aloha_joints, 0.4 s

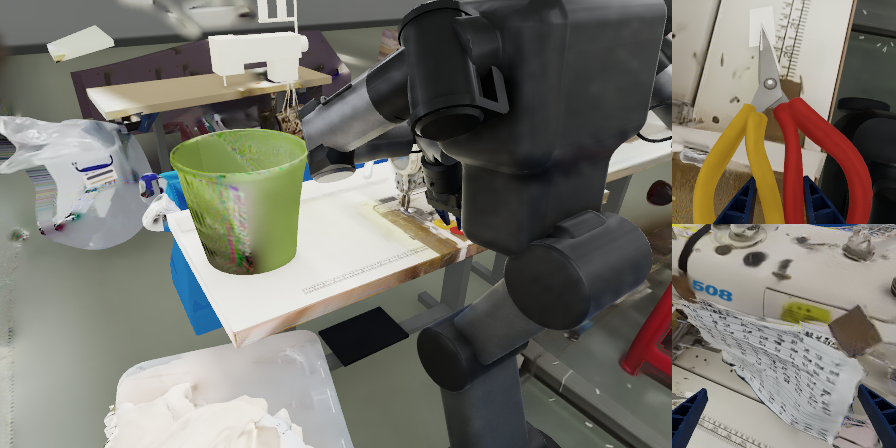R joints 35 -27 -53 -124 84 -72 39, 236 -412 220, 74 31 -60, 37 -93 -2, 101. L joints -60 22 -81 -109 43 63 67, 212 -118 52, 7 -43 -90, -98 -19 2, 28. Camera -433 668 620, 72 -48 -50, -56 -83 0
[-1.045, 0.390, -1.413, -1.903, 0.743, 1.108, 1.169, 0.28, 0.612, -0.473, -0.933, -2.165, 1.470, -1.262, 0.674, 1.00]

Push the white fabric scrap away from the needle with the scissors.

[-1.041, 0.401, -1.416, -1.932, 0.749, 1.125, 1.156, 0.00, 0.612, -0.473, -0.933, -2.165, 1.470, -1.262, 0.674, 1.00]
